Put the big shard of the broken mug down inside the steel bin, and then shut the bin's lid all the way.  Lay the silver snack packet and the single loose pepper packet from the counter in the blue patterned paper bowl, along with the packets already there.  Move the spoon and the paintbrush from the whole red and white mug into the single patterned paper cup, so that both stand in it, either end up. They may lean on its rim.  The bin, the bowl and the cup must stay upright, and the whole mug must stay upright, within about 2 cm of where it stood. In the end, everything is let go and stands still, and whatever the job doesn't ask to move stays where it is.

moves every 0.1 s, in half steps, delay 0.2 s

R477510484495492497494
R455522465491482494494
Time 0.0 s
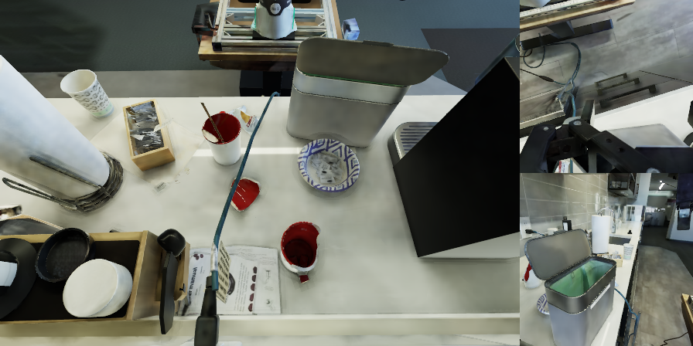C563 R552553420514598515595491470088e525493528

R435532449488476493500
R445526458489480493500
R442528455489478495495
R438528452487476494495
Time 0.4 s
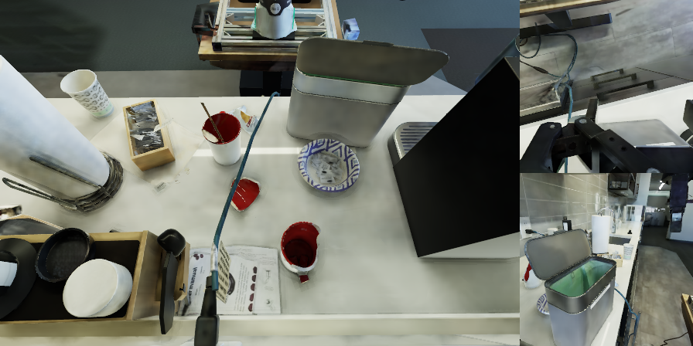C563 R546556415517598512597486478082e524492526

R430532446485472494500
R445526458488480497500
R444526456489478495495
R441528449486476496495
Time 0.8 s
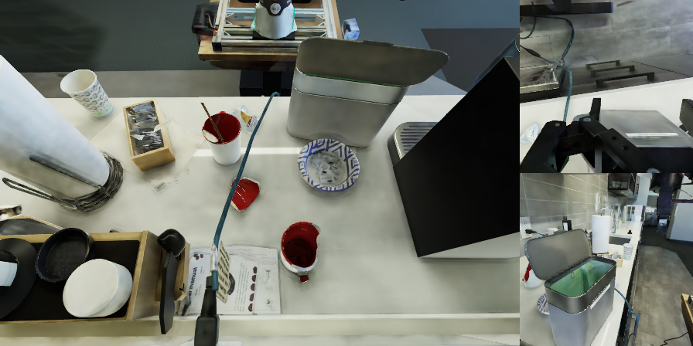C563 R538560409520598509598481490077e522491523

R431532440485472494500
R446526454488480497500
R445528452488478497495
R442528445486476496495
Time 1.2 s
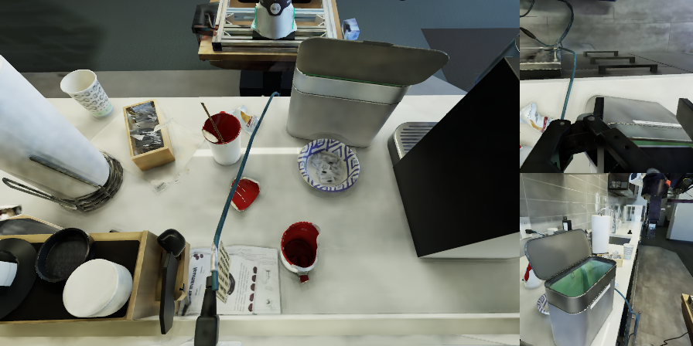C563 R530564402523597505597477501071e520489519

R434530437485472494500
R449522451488480497500
R448520447491478495495
R448520438489476495495
